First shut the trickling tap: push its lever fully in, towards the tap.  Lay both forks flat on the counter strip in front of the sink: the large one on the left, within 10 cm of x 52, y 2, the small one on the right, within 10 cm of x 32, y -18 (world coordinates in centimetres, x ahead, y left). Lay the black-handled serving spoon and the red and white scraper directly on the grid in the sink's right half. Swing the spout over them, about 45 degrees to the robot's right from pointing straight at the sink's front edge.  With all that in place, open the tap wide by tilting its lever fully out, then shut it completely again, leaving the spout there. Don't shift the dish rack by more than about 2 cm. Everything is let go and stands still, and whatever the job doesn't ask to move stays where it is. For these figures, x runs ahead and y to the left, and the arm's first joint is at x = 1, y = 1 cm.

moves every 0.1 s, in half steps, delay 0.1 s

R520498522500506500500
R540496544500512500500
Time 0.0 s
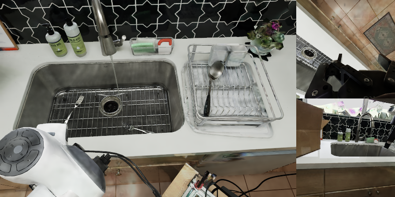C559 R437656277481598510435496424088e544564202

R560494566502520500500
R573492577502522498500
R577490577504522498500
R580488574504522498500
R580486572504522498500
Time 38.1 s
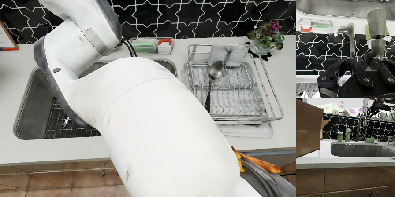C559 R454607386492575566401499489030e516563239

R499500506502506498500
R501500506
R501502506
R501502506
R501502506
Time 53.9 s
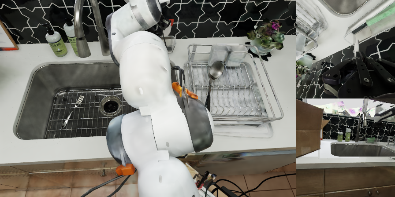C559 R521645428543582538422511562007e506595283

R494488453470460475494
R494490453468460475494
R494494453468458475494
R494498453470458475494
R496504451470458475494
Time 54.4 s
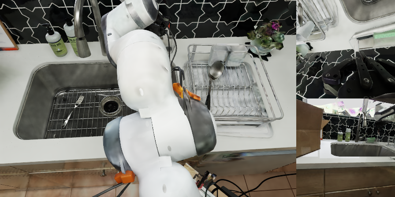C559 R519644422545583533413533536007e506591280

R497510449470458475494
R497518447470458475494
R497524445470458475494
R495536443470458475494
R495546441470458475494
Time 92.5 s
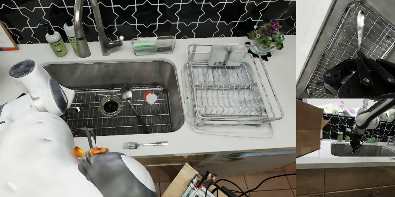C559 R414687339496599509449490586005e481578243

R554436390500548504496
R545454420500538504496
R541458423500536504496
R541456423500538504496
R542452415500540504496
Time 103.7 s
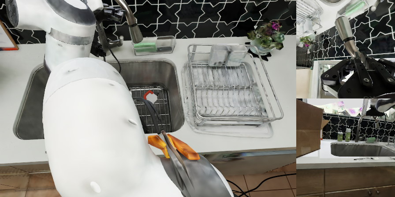C559 R479604397553550569422498562014e498569245

R435542484525528514509
R446556499529530517505
R462572517531532517509
R475580530531534517505
R487566531527530514505
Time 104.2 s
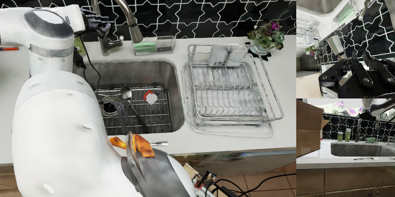C559 R468614396558546567432482571026e488574247

R491566537527528514505
R490568541529528515500
R489562537525526514500
R486568539527526514505
R484574541529528517505
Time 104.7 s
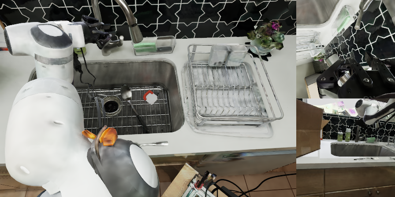C559 R467627402564542564446466577034e478585253

R485566535527524514500
R487562535525524514500
R487554529523522512500
R488548525521522512500
R490540521519520512500
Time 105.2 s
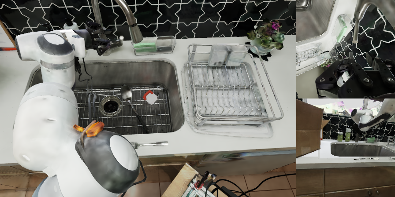C559 R466640409569539561458453577039e472597261

R491528515515514509500
R491522511513512507507
R493518507511512507507
R494518503509512509500
R494518503509512509500
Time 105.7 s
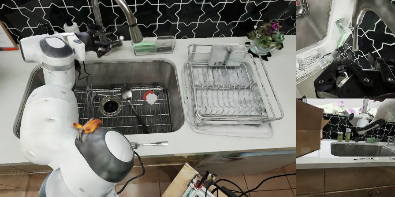C559 R465645412571537559464446576046e469604265

R494520503509512507500
R494520503509510507500
R494518503509510507500
R494512499507508507500
R496506498506508505500
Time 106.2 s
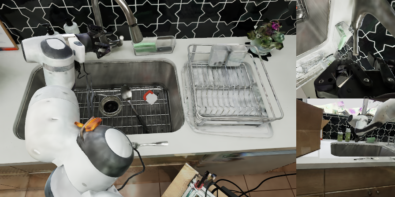C559 R464648414572537558468443576046e469608268

R497502494504506504500
R497502494504506504500
R497504492503506506500
R497504492503506506500
R497504494504504504500
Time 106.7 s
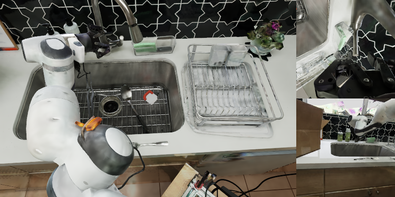C559 R464649414573537558470442575046e469610269

R498502496
hold
hold
hold
hold
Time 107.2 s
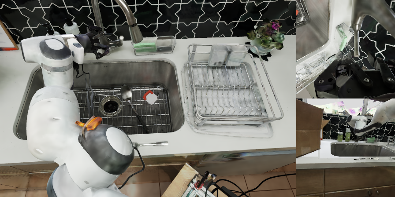C559 R464649414573537557472440575046e469610269

hold
hold
hold
hold
hold
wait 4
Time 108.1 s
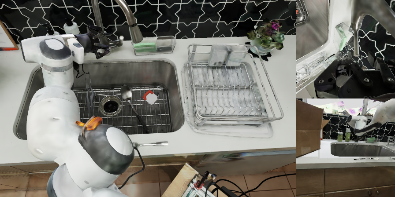C559 R464649414573537557471440575046e469610269

R515506507
R527512516
R529512517
R530516521
R524516522
R520518522
R516516520
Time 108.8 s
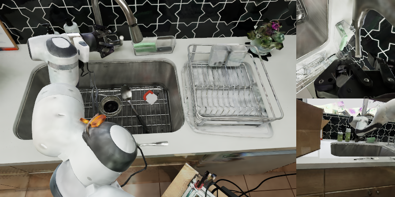C559 R469650416574537556473441576046e471610271

R514516519
R514516519
R510514517
R509514517
R509514517
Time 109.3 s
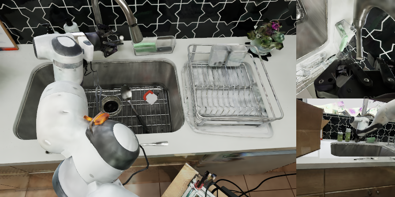C559 R472651418574538556473441576046e472610272

R507512515
R505512514
R503512512502496498460
R501510512502496498460
R501510512502496498460
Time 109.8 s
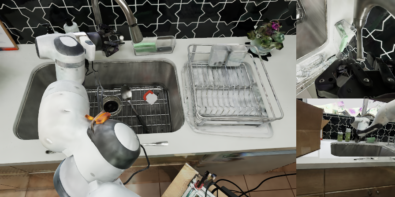C559 R473652419574538556473441576037e472610272

R499510510502496500467
R501508508502498500477
R501506508502498500482
R501506508502498500482
R501506508502498500482
R501506506
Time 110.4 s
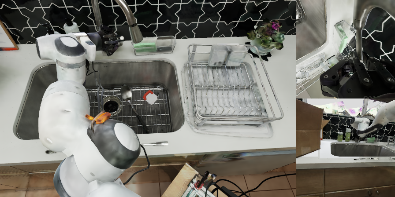C559 R473652419573537557472440575018e472610273

R499506506
R499506506
R497506506
R498506504
R498506504
R498506504
R496506504
R496506504
R496506504
R496506504
R496506504
R496506504
R496506504
R496506504
R494506503
R494506503
R506506505497492508490
R515504507493486515490
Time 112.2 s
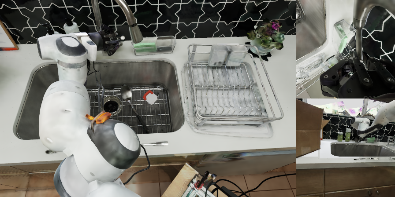C559 R474652420573537557472440575018e473609272

R525508512487478527490
R527510513485472535490
R520508506485476533490
R512508501483476531490
R504506496483480529490
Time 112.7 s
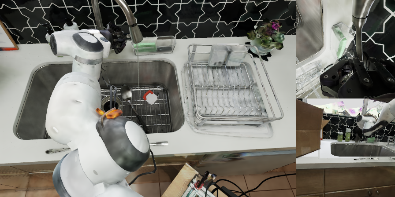C559 R480654424562547563471439573018e477601271

R502504496484480527490
R502502496484482525490
R504504496484482523490
R508506499484484523490
R514510501486484523490
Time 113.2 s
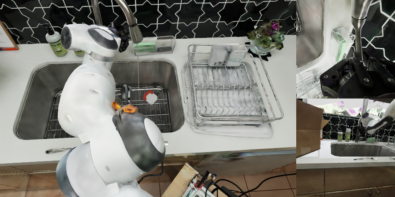C559 R481654425548557567471439574018e483594271

R514510499488488517490
R514510499491494513490
R516510499491498509490
R516510499491500507490
R516510499493500505490
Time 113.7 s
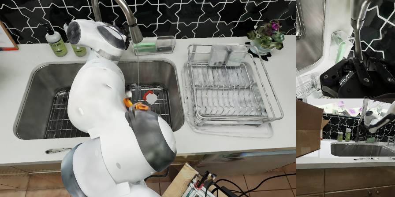C559 R481654426540562567470439574018e487591271

R516510497493502505490
R516510497493502505490
R516510497493502505490
R516510497493502505490
R516510497493502505490
R516510497493502505490
R516512497493502505490
R516510497493502505490
R511508493496508496490
R503504488499514488490
R494500481504524478490
R484494474509532469490
R475492470512538461490
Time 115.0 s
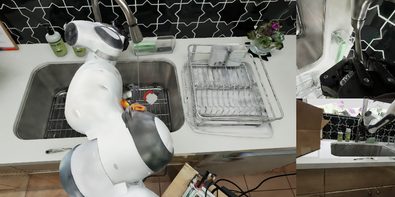C559 R480654425545559567470439574018e485593270

R473492469512538461490
R478496474509532471490
R482498478508528475490
R484498482508524479490
R483498484508524479490
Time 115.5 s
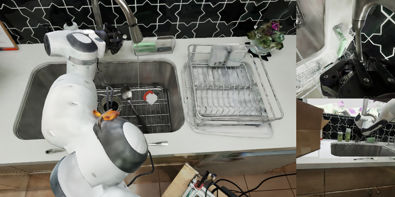C559 R476652421565544562470440574018e475603270

R483498484506522480490
R483498486506520480490
R483498486506520480490
R483498488506520482490
R489500491503516488490
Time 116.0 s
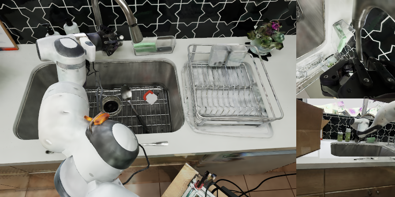C559 R473652420575534557470440574018e471612273

R489498491503512494490
R487498493500508498490
R487498493
R487498493
R487498493
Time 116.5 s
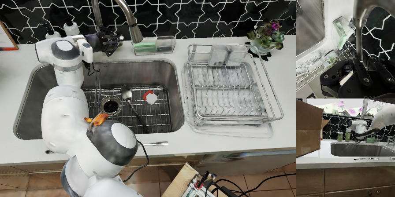C559 R473652420579529554471440575018e471618276

R487498493
R487498493
R487498493
R487498493
R487498493
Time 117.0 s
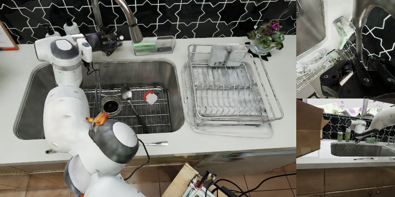C559 R473652420580529552473440575018e472620277

R487498491
R487498491
R487498491
R491500493498496504527
R493500493495492506527
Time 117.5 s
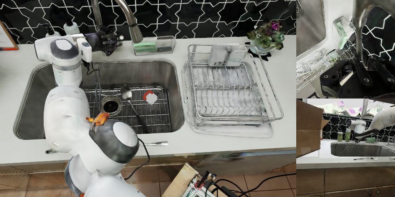C559 R473652420580529552473440575018e472621277

R493500493495492506527
R505496494496496504518
R496486478496498502510
R479474464
R471464445496500502509
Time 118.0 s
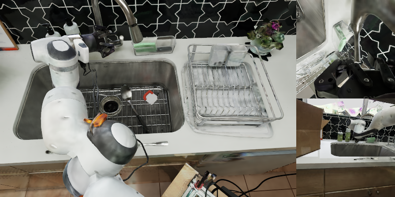C559 R468652419578531555472439574045e471620276

R474458433496500500508
R486460432496502500505
R502464438
R518474455
R526478462498504498507
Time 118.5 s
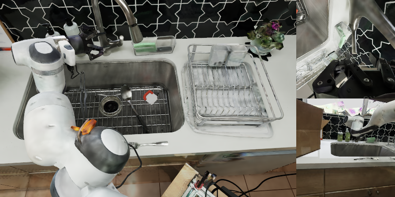C559 R458647411576533556472439574053e467615270

R529482467498504498507
R529480469498504496505
R527480468
R525478468
R525478470
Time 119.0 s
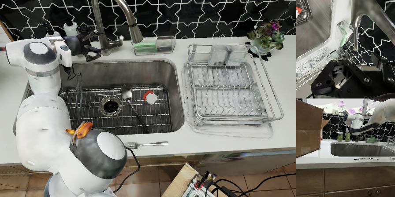C559 R457645407577534555472440575060e466612267

R525478470
R527480472
R530482479
R532484483
R534486485
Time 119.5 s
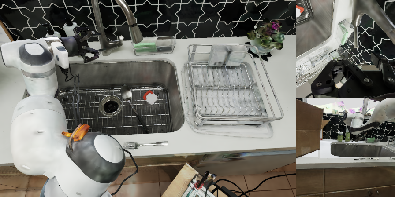C559 R455644404577534555472440575060e465610265

R533488487
R533488487
R531494487
R531506489
R531518495
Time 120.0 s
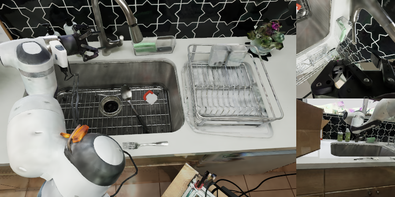C559 R456640403577532555472439574060e465608263

R526524498
R518522504
R508514505
R500504504
R496498504
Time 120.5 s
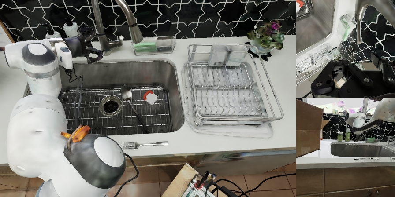C559 R460642402578532554472441576060e466606262

R494496503
R496496504
R498496504
R498496504
R498496504
R500498504
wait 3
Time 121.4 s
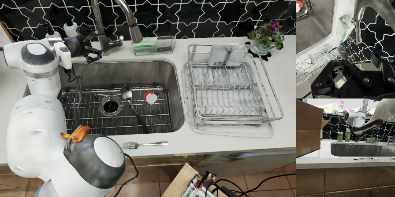C559 R459642402578532554472440575060e466606262

hold
hold
hold
hold
hold
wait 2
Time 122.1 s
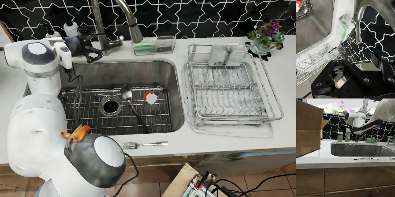C559 R460642403578532554472440575060e466606262

hold
hold
hold
hold
hold
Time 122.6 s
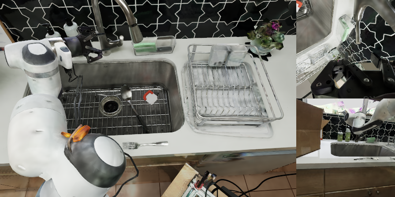C559 R459642403578532554472440575060e466606262

hold
hold
hold
hold
hold
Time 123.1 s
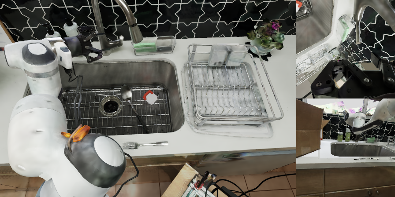C559 R460642403578532554472440575060e466606262

hold
hold
hold
hold
hold
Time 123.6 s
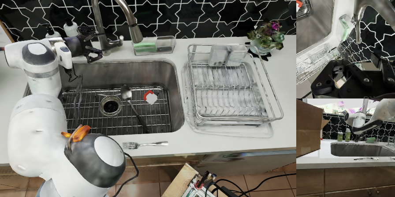C559 R460642403578532554472440575060e466606262

done
